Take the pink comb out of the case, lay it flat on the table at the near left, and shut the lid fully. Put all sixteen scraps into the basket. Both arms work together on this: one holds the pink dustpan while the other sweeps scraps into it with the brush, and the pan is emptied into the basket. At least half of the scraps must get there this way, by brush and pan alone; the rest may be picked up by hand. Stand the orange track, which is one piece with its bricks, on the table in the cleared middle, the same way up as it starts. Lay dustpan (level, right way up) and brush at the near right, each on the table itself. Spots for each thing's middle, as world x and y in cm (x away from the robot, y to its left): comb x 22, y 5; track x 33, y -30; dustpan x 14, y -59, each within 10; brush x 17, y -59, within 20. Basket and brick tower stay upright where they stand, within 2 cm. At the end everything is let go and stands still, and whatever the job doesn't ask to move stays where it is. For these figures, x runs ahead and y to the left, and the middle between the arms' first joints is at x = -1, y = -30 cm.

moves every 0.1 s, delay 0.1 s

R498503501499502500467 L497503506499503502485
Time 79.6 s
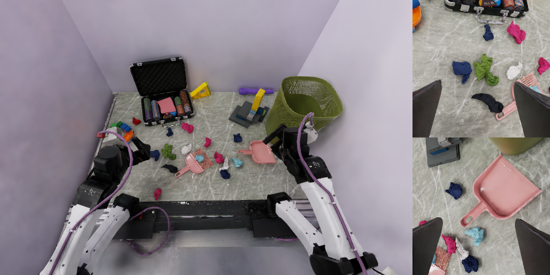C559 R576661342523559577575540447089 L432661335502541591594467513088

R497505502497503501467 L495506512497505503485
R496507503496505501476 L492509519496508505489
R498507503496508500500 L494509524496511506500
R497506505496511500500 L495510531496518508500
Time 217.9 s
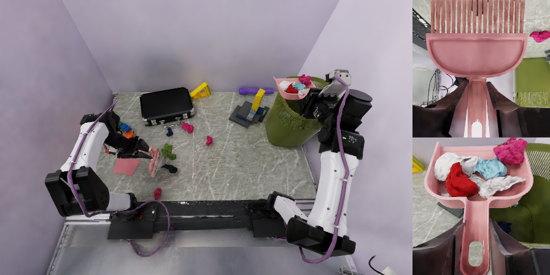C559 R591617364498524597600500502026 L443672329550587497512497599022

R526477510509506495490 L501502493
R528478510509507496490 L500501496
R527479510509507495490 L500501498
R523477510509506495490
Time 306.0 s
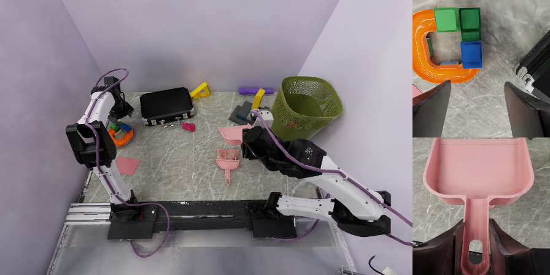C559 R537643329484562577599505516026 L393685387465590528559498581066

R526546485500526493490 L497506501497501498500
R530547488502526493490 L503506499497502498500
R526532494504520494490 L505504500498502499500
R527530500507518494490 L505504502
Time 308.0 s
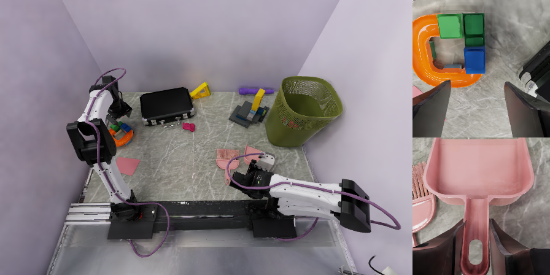C559 R561695327531550581593500464026 L392687387467591525559500581066

R511508505506501493490
R512506504505501493490
R512504504505501493490
R513506503504501492490
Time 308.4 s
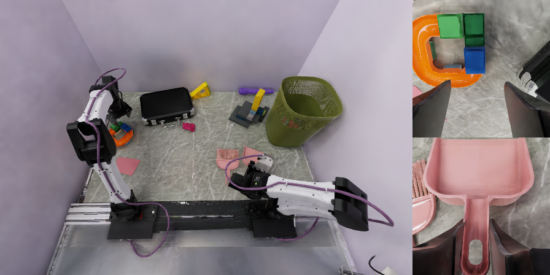C559 R560699328531549581593502463026 L392687387467591525559500581066

R514507503504501492490
R514508502503501492490
R514508501503501492490
R513507500502501493490
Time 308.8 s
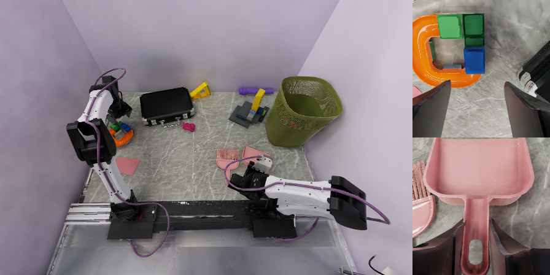C559 R560701329531547583593503463026 L392687387467591525559500581066

R513505499501501493490
R513504498500501494490
R513503498500501494490
R513503498500501494490
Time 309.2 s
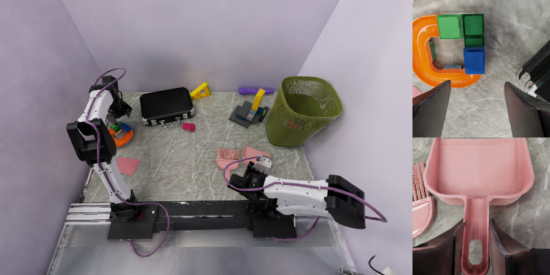C559 R560701329532546583593502463026 L392687387467591525559499581066

R512503498500501494490
R509502498500501495530
R506500499500500496530
R505499500500500497529
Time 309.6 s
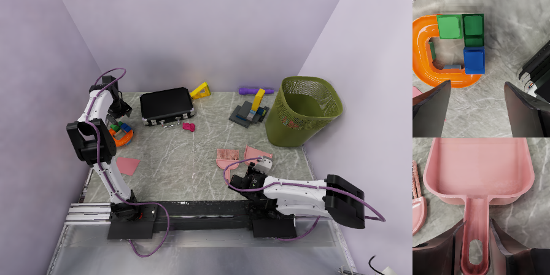C559 R562703328534545583593499463040 L392687387467591525559499581066

R503498500
R502498500
R501497501
R500497501
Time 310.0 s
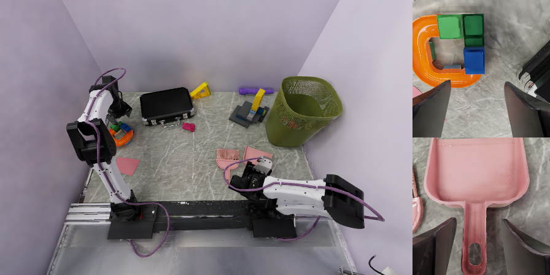C559 R563703328535544583593498462056 L392687387467591525559499581066

R500498500
hold
hold
hold
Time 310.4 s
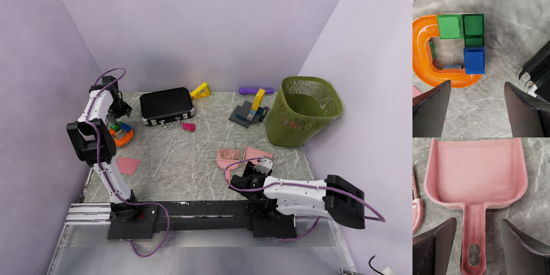C559 R564702328535544583593498462056 L392687387467591525559499581066

hold
hold
R499493500 L498503500500500500494
R499486500 L497506501500500500494
R499471501 L494512502500499500500
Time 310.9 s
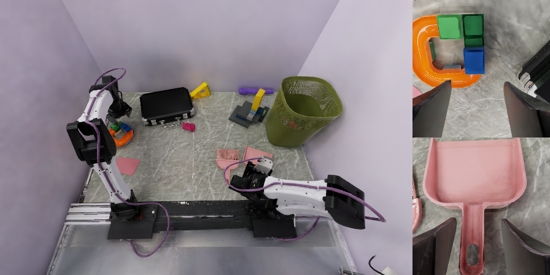C559 R564702328535544583593497462056 L392687387467591525559499581063

R497458502 L493518502
R497463502 L493519500
R491468508499494498515 L492526498
R485475514498489496515 L491532496497498499500
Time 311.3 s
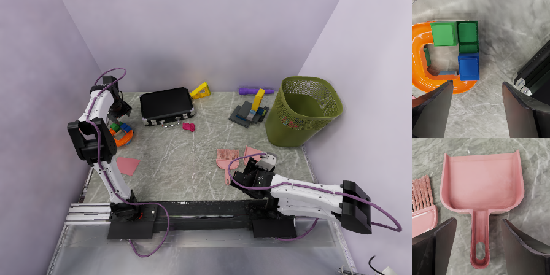C559 R562692329533543584593501463058 L391688390466590528559497581060

R482478515498488497511 L491531494497498499500
R468484523499484501500 L492531494497499499500
R458493528498479502500 L494530494497499499500
R458499527497480503500 L495525494
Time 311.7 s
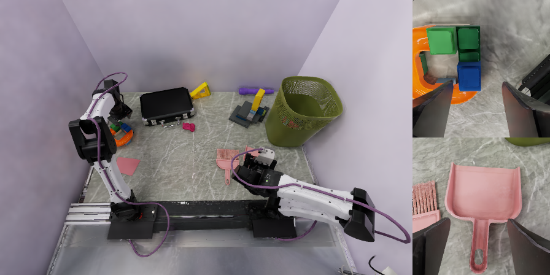C559 R561687333528542586596494472070 L390694390466590527558498581060

R453503529497477504500 L496527494
R448503531498474504500 L496529492497500499500
R452503528498476505500 L496526492497500499500
R449502530499474506500 L496526492497500499500
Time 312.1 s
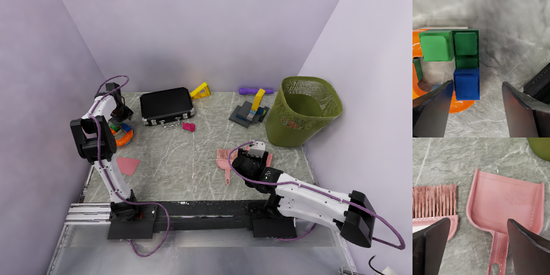C559 R553688340516545588599490487070 L389699391466590527558497581060

R445499532500472507500 L496524493
R450498528501475507500 L497522492497500499500
R447498530501473507500 L497519491497500499500
R444494532502471509500 L497516490497500499500
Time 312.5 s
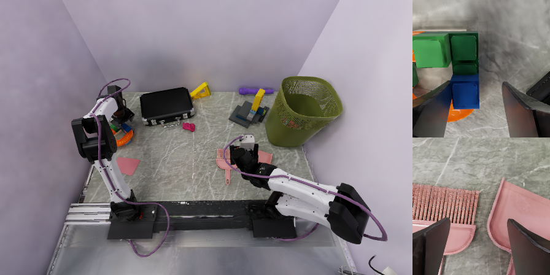C559 R545691347501549587599488506070 L389702391466590528558497581060

R448492530502474509500 L497514490496500499500
R444487533503473510500 L497512490496500499500
R437479537505471512500 L497512490496500499500
R442476535506474513500 L497511490496500499500
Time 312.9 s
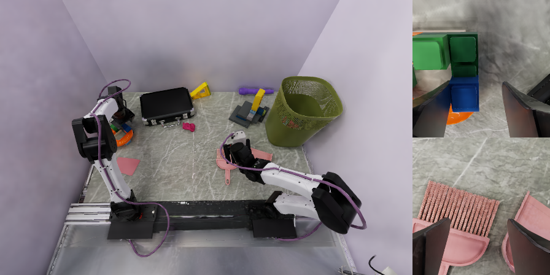C559 R537696353486555582596487525070 L389703391466590528558497581060

R441478536506473512500 L497511490496500499500
R441479535505471512500 L499509492497500499500
R445479533506474511500 L500505496
R444479534506473511500
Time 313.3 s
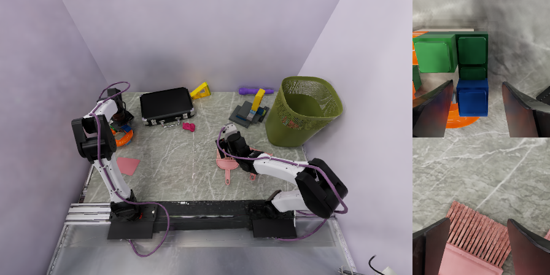C559 R527697361470558576590490542070 L388706389466591525558499582060

R442479534506471511500
R447478531506474511500
R446478533506473511500 L501499501501500500460
R446479532505471510500 L500499501501500500460
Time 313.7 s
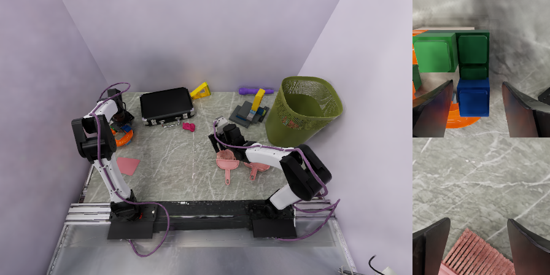C559 R517699368456559568581493558070 L388706389466591524558499582055

R449479529505474510500 L500499501500500500460
R449483529504473509500 L500499500500500500470
R451488525502471508500 L500499500500500500469
R455489522502474508500 L500499500500500500469
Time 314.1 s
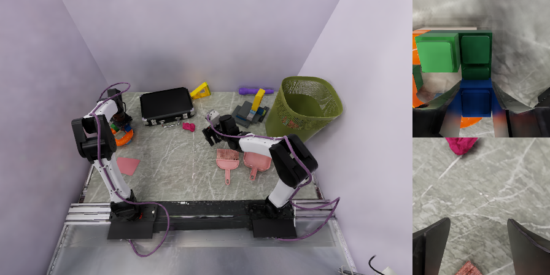C559 R506697377443557559569495572070 L388706389466591525558499582032

R455490523501473507500 L500499500
R455491521501471507500 L501499500
R458489519501474507500 L500499501
R460491517501474507500 L500499500
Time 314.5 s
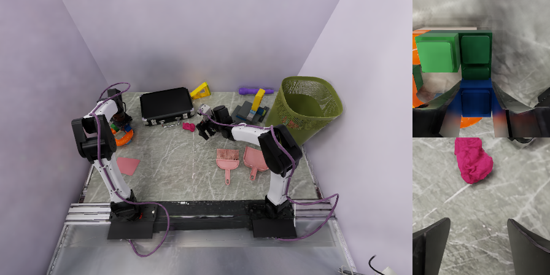C559 R496698386432557546554496584070 L388706389466591525558499582032

R466493512499476506500
R466492513499477507500
R471492509500480507500
R476493505499482507500
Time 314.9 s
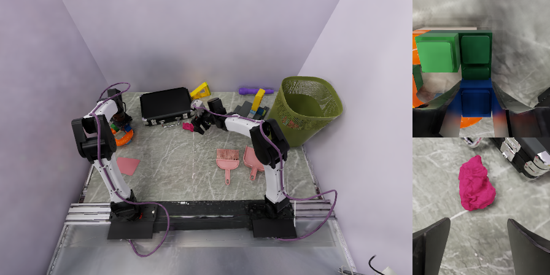C559 R488698392426558534540497592070 L388706389466591525558499582032

R478493503499483507500
R478491505500485507500
R480490505500486508500
R482491504500487508500
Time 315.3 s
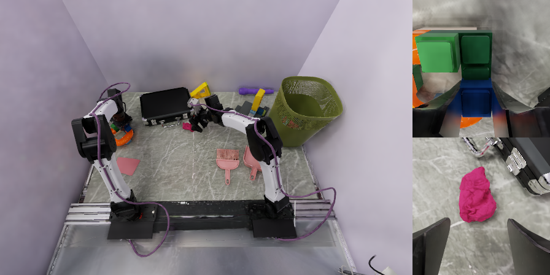C559 R484699394423559527532498595070 L388706389467591525558499582032

R482490504500487508500
R482490505500488508500
R483490503500489508500
R486490501500490508500
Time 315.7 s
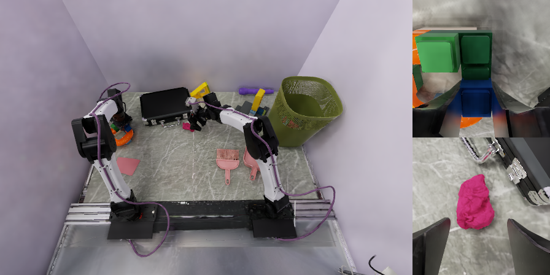C559 R482700395422559522526499596070 L388706389467591525558499582032

R488490499500491508500
R488489500501492508500
R488488501501493509500
R488488501501493509500
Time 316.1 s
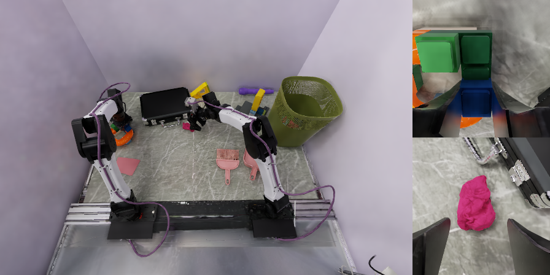C559 R481700395422559520524500597070 L388706389467591525558499582032

R489489501501494508500
R491490501501495507500
R492491500502496506500
R494493499502497504500
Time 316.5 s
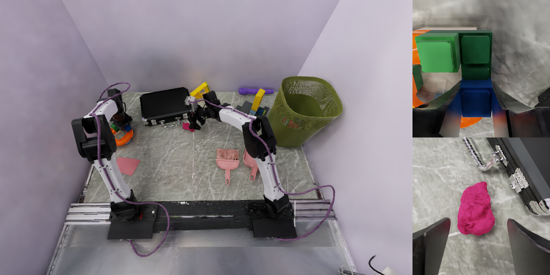C559 R480699396419556517521501598070 L388706389467591525558499582032

R496496499501498502500
R499499499
hold
hold
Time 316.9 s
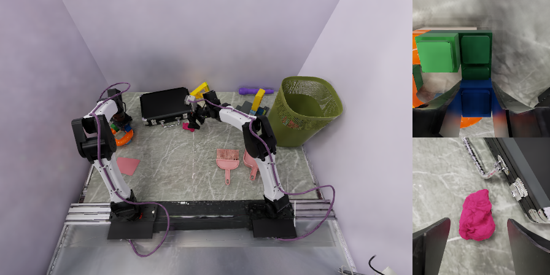C559 R478697396417553515518501598070 L388706389467591525558499582032

hold
R500501500499502498507
R499502500499504497507
R498503501498508495506
R498506501497512492500
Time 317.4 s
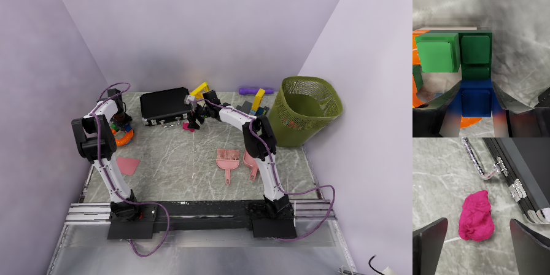C559 R478697396417553516519500598077 L388706389467591524558499582032

R498508501495517490500
R496510499494520488500
R497520498493520488500
R500527499493518488500
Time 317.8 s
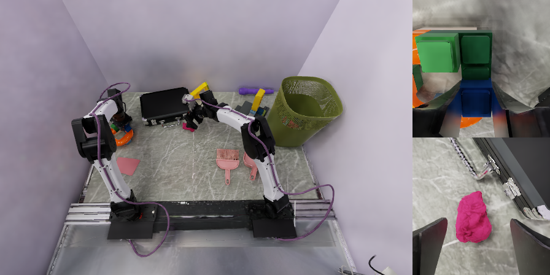C559 R477697397423558525530499596077 L388706389467591524558499581032

R504530500493516490500
R507531500494512492500
R506525499496509494500
R504519498497506496500
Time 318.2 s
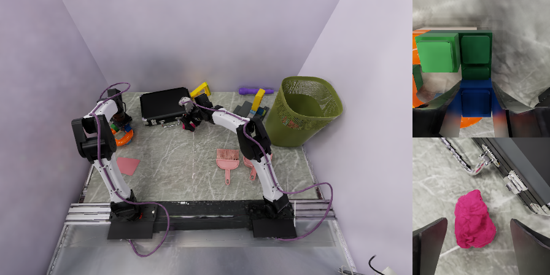C559 R476704397430564530539500592077 L388706388467591524558500581032

R503518498498505497500
R502518497498504498500
R501520497498504498500
R501521496498504498500
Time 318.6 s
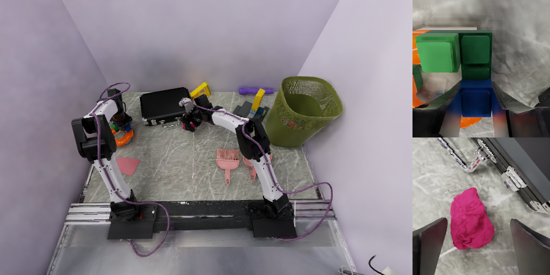C559 R477705398431565531541499591077 L388706388467591524558500581032

R502522495498504498500
R503520494497504497500
R502517495497504497500
R502514495498503498500
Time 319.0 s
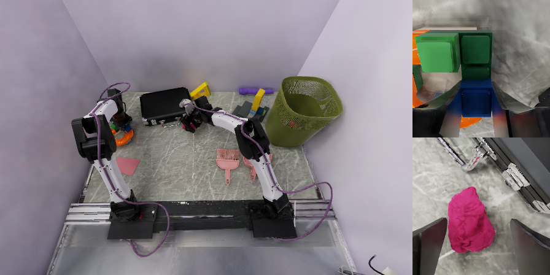C559 R477708398431565531541499591077 L388706388467591524558500581032

R501512495498503498500
R501511496498503498460
R501511495498503498460
R501511495498503498460
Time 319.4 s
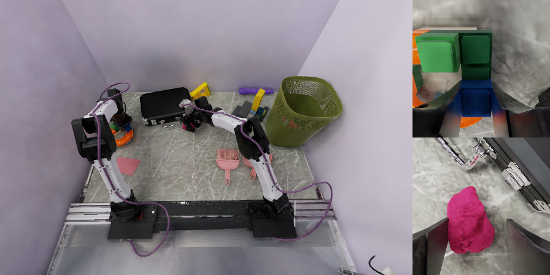C559 R477708398432566532542500591054 L388706388467591524558500581032

R502510496498502498460
R503509495498501498460
R503509495498501498460
R503509495498500498490
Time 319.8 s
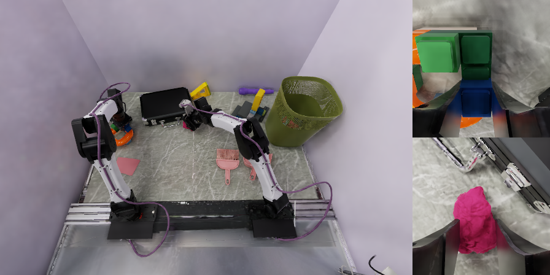C559 R476709398432565534544499590041 L388706388467591524558500581032

R504508494497500498490
R503507494497500497490
R503507494497500497490
R504507494497500497490
R503507494497499498490
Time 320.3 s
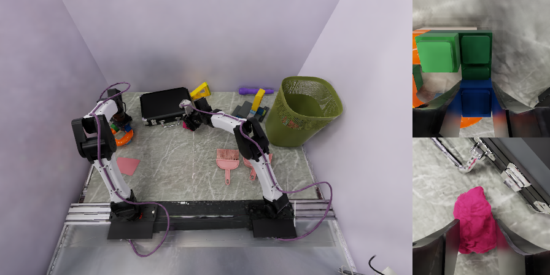C559 R476709399432565534544499590041 L388706388467591524558499581032

R504507494497499498490
R504507494497499498490
R504507494497500498490
R504507495497500498490
R504507495497500498490
R504505495497500498528
R504503495497500498528
R505504494497500498527
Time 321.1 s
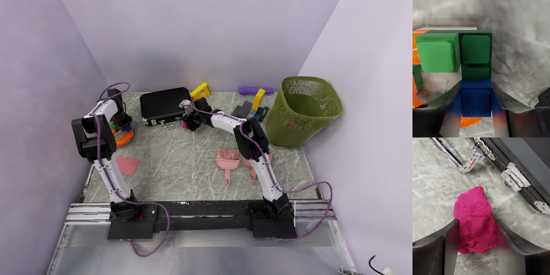C559 R477710397433566533544500590053 L388706389467591524558499581032

R502495501
R503497501
R504498501
R504498501
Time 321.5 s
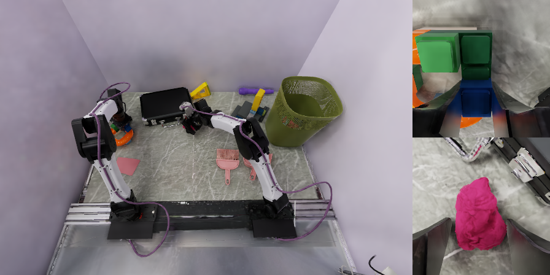C559 R478712396433567532544501590068 L388706389467591524558499581032

R504498501
R504498501
R504498501
R504498501
R504498501
R504498501500500500460
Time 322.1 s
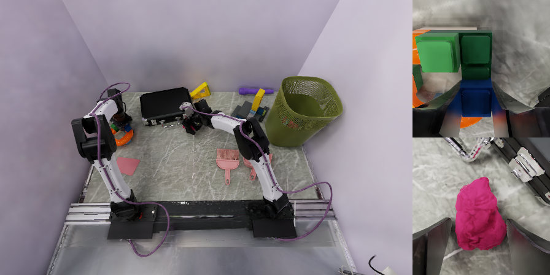C559 R478712396433567532544500590068 L388706389467591524558499581032

R504498501500500500460
R504498501500500500460
R504498501500500500460
R503498501500500500460
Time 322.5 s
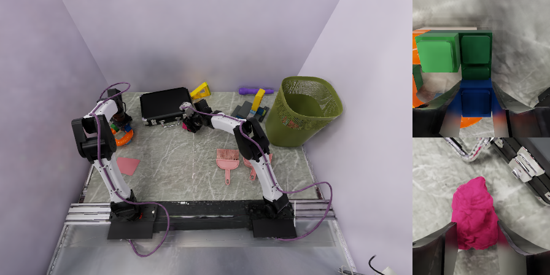C559 R478712396433567533544500590042 L388706389467591524558499581032

R503498501500500500460
R503498501
R503498501
R504498501
R504498501
R504498501
R503498501
R503498501
R503498501
R505491500 L502494501
R507485499 L503487501
R511470497 L506475499
R514456495 L510467496
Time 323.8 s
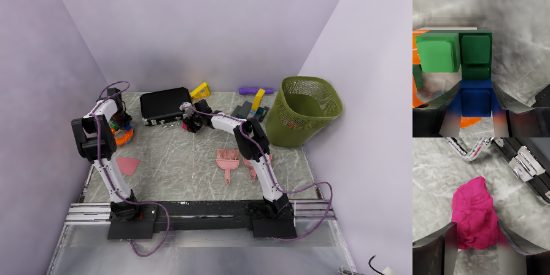C559 R478712396433567532544500590042 L388704390466591525558499581032

R518443494501502501490 L520465487
R519431497505505503490 L526464480499501500490
R520420503509507506490 L532465475
R511423513512507508490 L524475478
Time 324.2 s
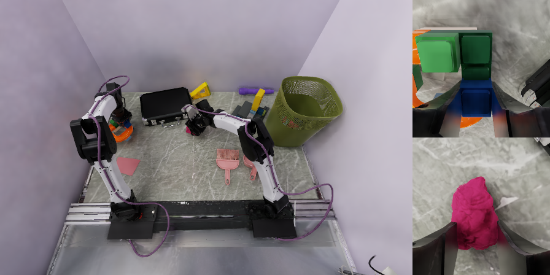C559 R484709388439575526545505589042 L392696389467590527559497581032

R514423517514510510490 L524487471496500500490
R518427515515513510490 L526497466494500500490
R526429510514516509490 L530499460493500500490
R516431517515514510490 L523497468495499500490
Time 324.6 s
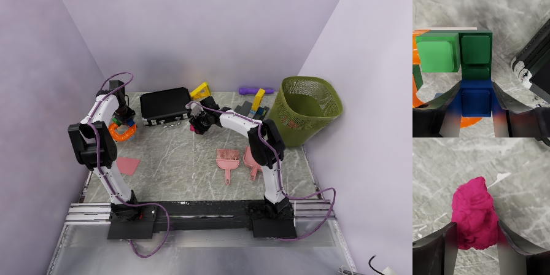C559 R491700384442576531551504586042 L400689385468590529561496579032

R505433524516510511490 L516495478497499501490
R508434522516511511490 L516496478498499501490
R516435516516514510490 L522498471496500501490
R525427512516517510490 L532497465496502501490
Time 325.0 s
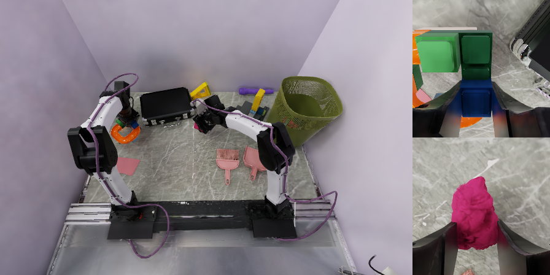C559 R497693383445575538559502581042 L406687381469590530562496578032

R517426517518514511490 L526495473497502501490
R508431522517511511490 L515498479497500502490
R511438518516512510490 L515502479496500502490
R519440512514515509490 L522505475495502502490
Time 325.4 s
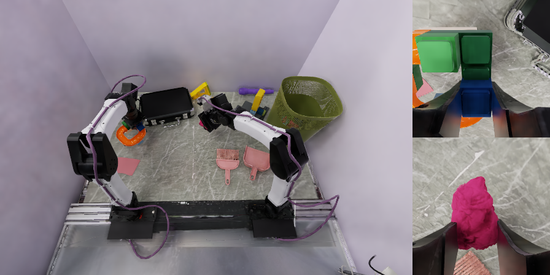C559 R503684381449572547567499574042 L415683377471590532566494575032

R527432508515517509490 L534504471495505502490
R520431512516514510490 L528502476496504502490
R513437516516511510490 L514502481496501502490
R515442513514512509490 L513505482496502502490
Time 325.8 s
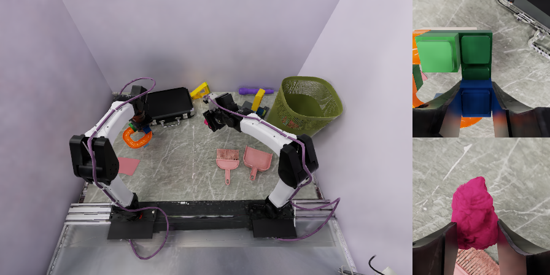C559 R509677379454570555575497566042 L425683373473590534571495570032

R523444508513515508490 L521507479495504503490
R531435504514518508490 L533507477496508503490
R525434507515515509490 L529506479496507502490
R526431507516516509490 L527507481496507502490
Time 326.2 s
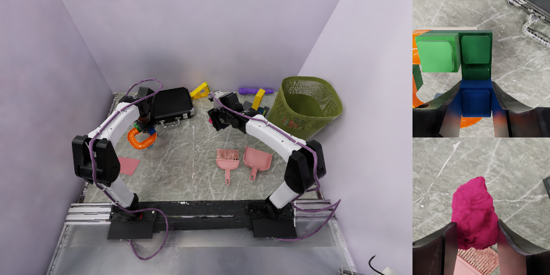C559 R515671377460569561581496558042 L433683371475590535576495565032

R528435506515517509490 L525508483497506503490
R533435503514519508490 L532510483496509503490
R527440505514516508490 L527510484496507503490
R529437504514516508490 L527512486496508503490
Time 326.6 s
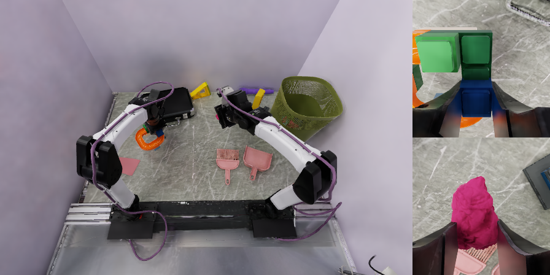C559 R523662375468566568588494547042 L444683370479590538582495557032

R529435504514517508490 L526514489496508503490
R534430502515519508490 L531515490496510503490
R526432506516516509490 L524515492496508503490
R518436508517512509490 L515512495497505503490
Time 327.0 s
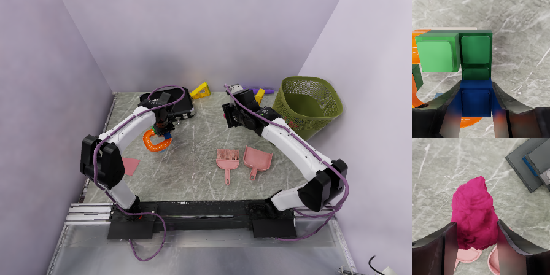C559 R531657372478566572593493536042 L453684367483591538587496549032

R520436507517513509490 L517510499499506502490
R526433505516515508490 L526510500499509502490
R534424502517518509490 L538512500499513502490
R528427504518515509490 L531511500499511502490
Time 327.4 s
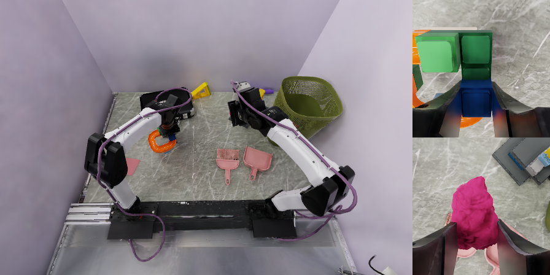C559 R536651370485564575596492527042 L459686367485591539590497543032

R521437504517512509490 L518509500499507502490
R524442504516512508490 L517509500499508502490
R531440504515514507490 L526510501499511502490
R539431504516517508490 L538513500499515503490
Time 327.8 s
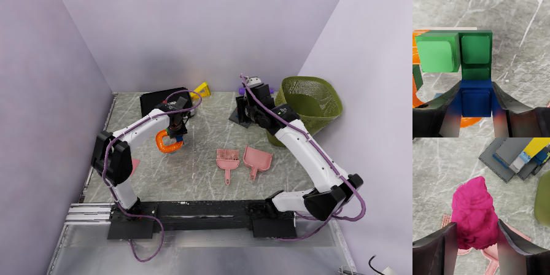C559 R543644369491562578598492517042 L467688367488591541594497535032

R531434504517514508490 L532512498498512502490
R522443503516510507490 L520510498498509502490
R525447503514509506490 L520509498498509502490
R534444505514510506490 L526510500499511502490
